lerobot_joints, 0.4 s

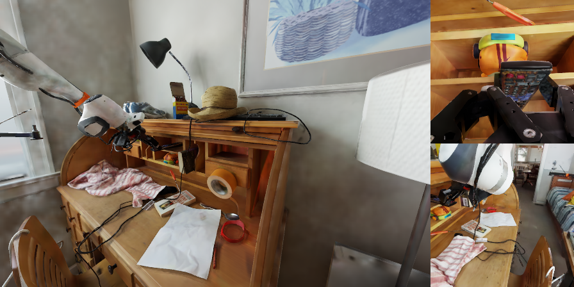R joints 51 24 -33 -119 60 186 -37, 708 120 266, 72 -1 -69, 2 100 0, 49. Camera 318 -598 435, 77 61 -19, 62 -79 1
{"j1.pos": 50.8, "j2.pos": 23.7, "j3.pos": -33.3, "j4.pos": -119.4, "j5.pos": 60.0, "j6.pos": 186.2, "j7.pos": -36.8, "grip.pos": 55}

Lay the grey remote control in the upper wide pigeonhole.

{"j1.pos": 48.1, "j2.pos": 26.2, "j3.pos": -31.8, "j4.pos": -116.1, "j5.pos": 60.4, "j6.pos": 184.6, "j7.pos": -36.9, "grip.pos": 9}
